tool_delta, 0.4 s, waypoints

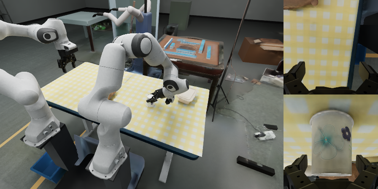R 62 760 924, -73 61 31, -39 0 -92, 78. L -520 532 971, 1 100 -6, -33 -6 -94, 85. Camera 825, 0 62 79, 100 0 0

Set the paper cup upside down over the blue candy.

R473500430498500500501 L500500500500500500501
